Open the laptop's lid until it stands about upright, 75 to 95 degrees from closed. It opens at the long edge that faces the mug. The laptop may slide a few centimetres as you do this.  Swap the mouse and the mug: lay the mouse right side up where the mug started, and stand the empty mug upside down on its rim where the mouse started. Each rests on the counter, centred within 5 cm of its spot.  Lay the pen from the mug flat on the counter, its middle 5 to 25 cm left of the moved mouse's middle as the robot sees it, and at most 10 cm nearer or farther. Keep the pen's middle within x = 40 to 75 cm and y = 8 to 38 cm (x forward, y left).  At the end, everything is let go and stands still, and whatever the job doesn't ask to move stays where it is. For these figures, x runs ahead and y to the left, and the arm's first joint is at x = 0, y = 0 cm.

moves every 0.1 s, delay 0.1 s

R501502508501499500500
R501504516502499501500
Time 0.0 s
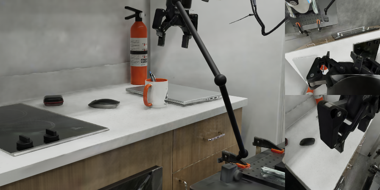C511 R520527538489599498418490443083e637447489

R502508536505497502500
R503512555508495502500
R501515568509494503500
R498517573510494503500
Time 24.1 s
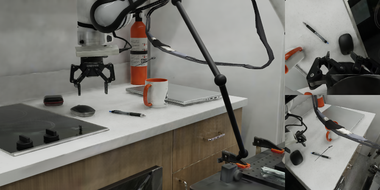C511 R457569573501600506402502480083e566465536

R582472510508537499500
R581472510508536500500
R579473509508536500500
R579473510509535500500
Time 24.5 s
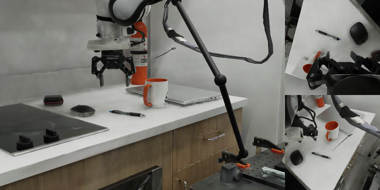C511 R476563578505599511402503518083e577455531

R572476508508531499500
R566478507508527499500
R553483503507520498500
R543486500505514498500
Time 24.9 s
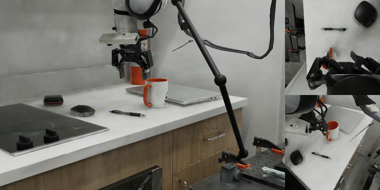C511 R491558583508599514413500549083e587449527

R533490498504507497500
R526492497503503497500
R522493497503501497500
R520493498503500497500
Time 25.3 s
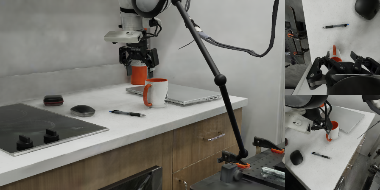C511 R495557583509599515418499557083e590447525

R519493498503500497500
R519493498503499497500
R517493497502499497500
R512494497
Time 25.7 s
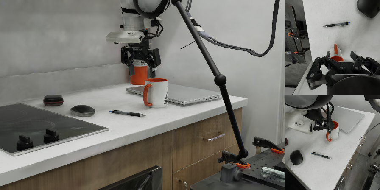C511 R498556583511598516418499557083e592447525

R507496498
R502499499
hold
R498503502
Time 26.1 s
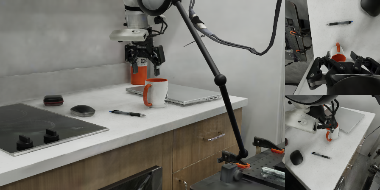C511 R501554582512598517417500556083e594446523

R498503502
R497502502
R497502502
R496502501
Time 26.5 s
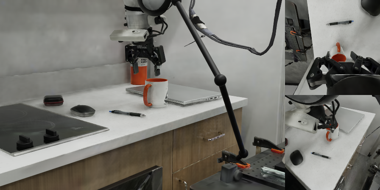C511 R501555582512598517418500557083e594446523

R496502501
R496502501
R496501502
R496500502
R497499502
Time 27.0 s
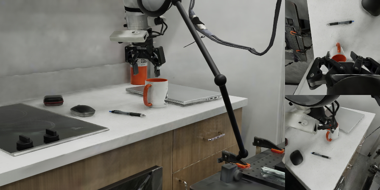C511 R501555582512598517417500557083e594446523

R498499501
hold
hold
hold
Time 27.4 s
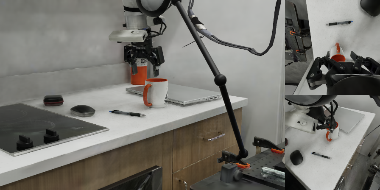C511 R500555582512598517418500557083e593446524

hold
R500505498500500500460
R499510496500499500460
R499521495500499500461
R498531494500498500471
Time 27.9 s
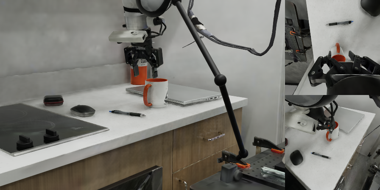C511 R500556582512598517417501556066e593446524

R500538497500498501480
R502541500501499501490
R504537502
R504531504
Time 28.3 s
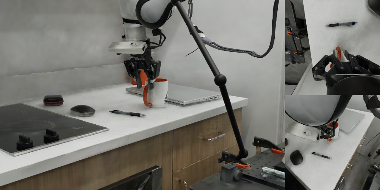C511 R500566581513598516416502555041e589448526

R504522503
R503515503
R503508502
R503504501
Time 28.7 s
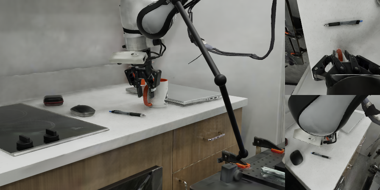C511 R500572582513598516416502555041e586449528

R503502501
R503501500
R503501500
R503501500
R503501500
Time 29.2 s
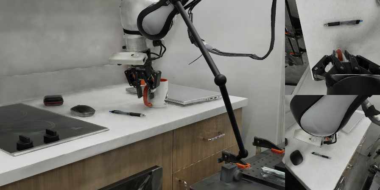C511 R500573583513598517416501555041e586449528

R503500499
R502498499
R502496498
R501496498
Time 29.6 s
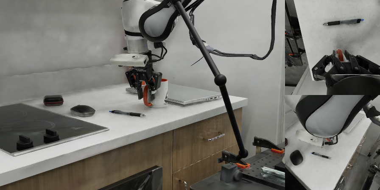C511 R501574583512598517417500555041e586449528

R501497498
R500498499
R500500499
hold
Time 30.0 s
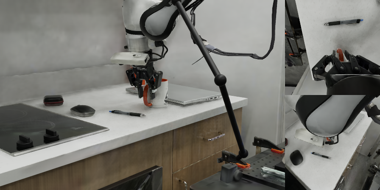C511 R501573582511598518417500555041e587449528

hold
hold
R500501500499500500460
R500501500499500500460
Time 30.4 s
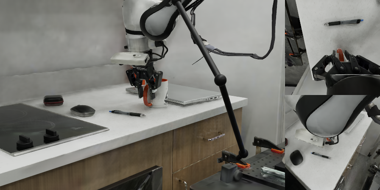C511 R501573582511598518416500555040e587449527

R500501500499500500461
R499501500499500500470
R499501500499500500480
R499501500499500500484
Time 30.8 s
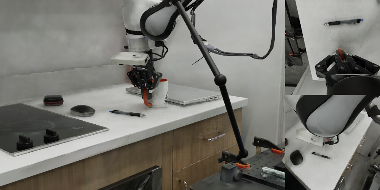C511 R501573583511598518417500555016e587449527

R499501500499500500484
R499501500499500500484
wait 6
R500497500498499501490
R500493501496499503490
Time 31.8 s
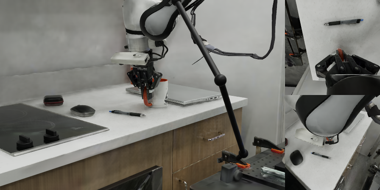C511 R501573582511598517417500555016e588449528

R502484500489497507490
R503476500484496511490
R504471501481494513490
R505468501481493514490
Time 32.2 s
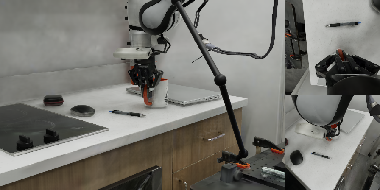C511 R501571582505600504416502553016e589448528

R507468498480492513490
R507469496480491512490
R506470495479490511490
R504471497479489511490
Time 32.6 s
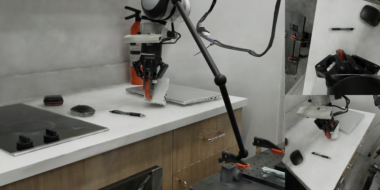C511 R502566583493599485412501548016e593447529

R503473499478489510490
R501475502478489510490
R498479505477489509490
R496482507476489508490
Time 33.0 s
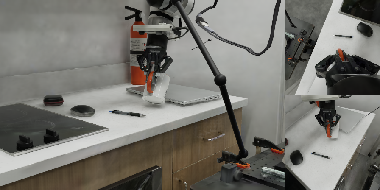C511 R504558581483590459407500537016e594448533

R495485509476489507490
R494486511476489506490
R493487512475490506490
R492488514475490505490
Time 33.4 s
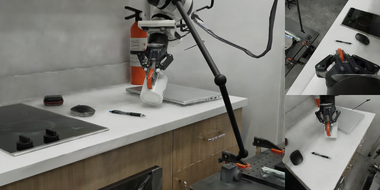C511 R504555582482576437404499527016e590453543

R492490516474490504490
R491491517473490504490
R491494518472491503490
R491496520472491503490
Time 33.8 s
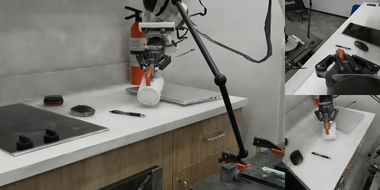C511 R503553585484556419402499519016e583465557

R492499521474492502490
R493501521476493501490
R495501520480494500490
R496501516485496498490
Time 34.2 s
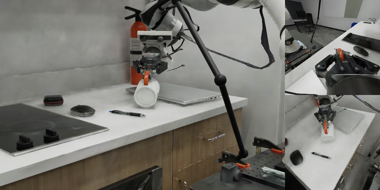C511 R501555589487533407401497512016e579483571

R498499513490497497490
R499500510494498496490
R499502508496498496490
R499504506497499495490
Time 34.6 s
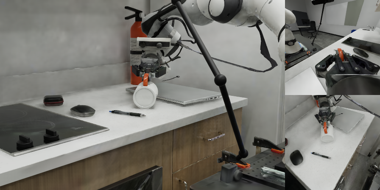C511 R501556592489523403401496510016e577496578

R499503505498499495490
R499503504499500495490
R500502503499500494490
R500502502500500494490
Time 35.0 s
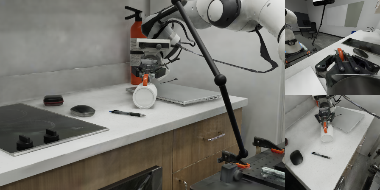C511 R500557593490520403401495509016e577500579

R500502502500500494490
R500502502500500494490
R501502501500500495490
R502502501500499496490
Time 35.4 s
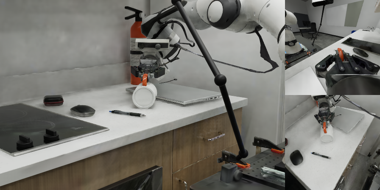C511 R499557593490520403400497510016e577502579

R503502501
R504502501
R504502501
R504502500
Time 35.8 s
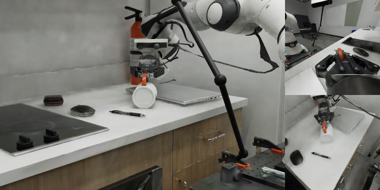C511 R499557593491520402400500509016e576503579

R503502500
R503502500
R502502499
R501502499
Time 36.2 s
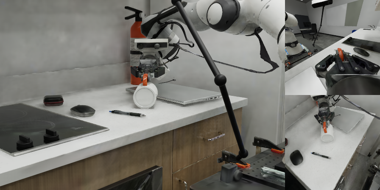C511 R500557593491520402400500509016e576503580

R501502499
R501502499
R501502499501500500514
R501502499501500500507
R501502499501500500507
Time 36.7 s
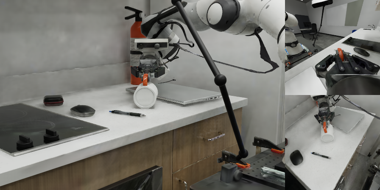C511 R500557593492520402400501509019e576503580

hold
R497497499504501501500
R496497499506501501500
R497498498514501500500
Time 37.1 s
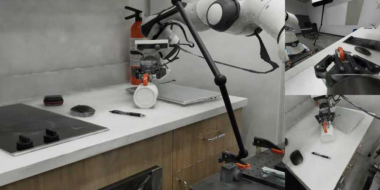C511 R501559594492522403400502508022e576503579

R498497496521500500500
R499495494527500499500
R501492492530499498500
R504492491531500498500
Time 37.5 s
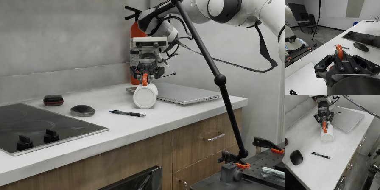C511 R499560595492538408400501509022e576494576

R507493489530500498500
R510495489529500498500
R511497489529500498500
R512498489529500498500
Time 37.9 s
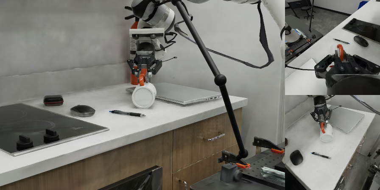C511 R497560595494564424400501509022e577476564

R512498488529500498500
R512497488529500498500
R512496489529501498500
R512496489529501498500
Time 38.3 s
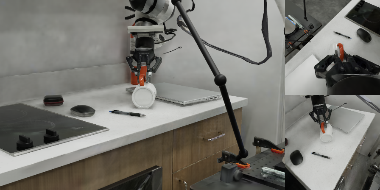C511 R497560595496584445400500508022e579463552

R512496489529502498500
R512496490528502498500
R512496490528502498500
R511496491528502498500
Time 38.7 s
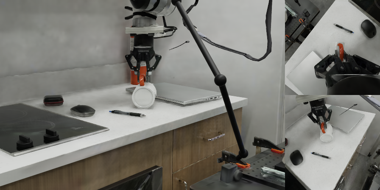C511 R497560595499596472400501508022e584454540

R511497491528502498500
R511497491528501499500
R510497491528501499500
R510496492528501499500
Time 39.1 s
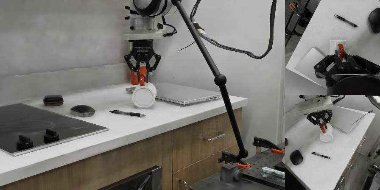C511 R498561595502600501400502508022e588449532

R510496492527501500500
R509496493527501500500
R508496493527501500500
R508496493527501500500
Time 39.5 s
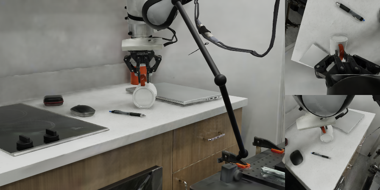C511 R498560595505595530400503508022e591447526

R507496493526501501500
R506496493523500501500
R506497493520500501500
R507496494514501501500
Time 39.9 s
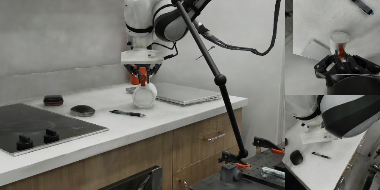C511 R498560594506583555400501508022e592446523

R508496495510501500500
R507495495506501500500
R507496496503501500500
R507496495
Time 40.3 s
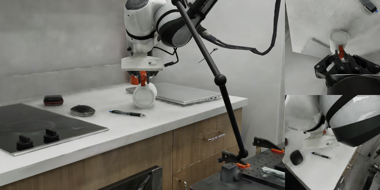C511 R498560594505578563400500508022e591446522

R508497495
R508497495
R507497495
R505497496
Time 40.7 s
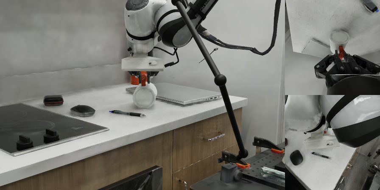C511 R499560594505577563400500509022e592446522

R503498497
R502499499
hold
hold
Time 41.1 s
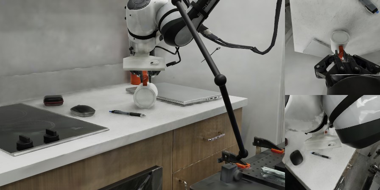C511 R500559593506577564400500509022e593446521

hold
R499501501
R499501501
R499501501
R499501501
R499501501
R499501501
R499501501
R499501501
R499501501
R499501501
R499501501
R499501501
R498501501
R498501501500500500477
R498501501500500500477
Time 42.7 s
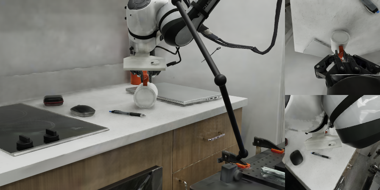C511 R501559593506577564400500509021e593446521

R498501501500500500480
R498501501500500500484
R498501501500500500484
R498501501500500500484
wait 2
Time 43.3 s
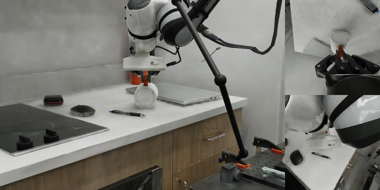C511 R501559593506577564400500509016e593446521

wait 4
R500496500499500500490
R500492501497500500490
R486486500492503501490
R473481497486506502490
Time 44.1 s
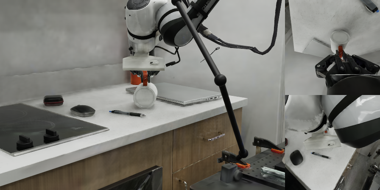C511 R500559593506577563400500509016e592446522

R471480497487506501490
R463480496487507501490
R458483493486508501490
R456486490485508502490
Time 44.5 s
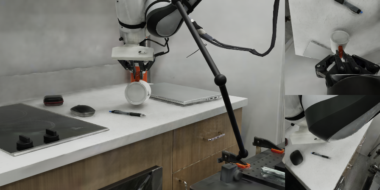C511 R492556593508584553401499517016e588448523

R451487488485509502490
R449488488484510503490
R449488488484510503490
R448488489481510505490
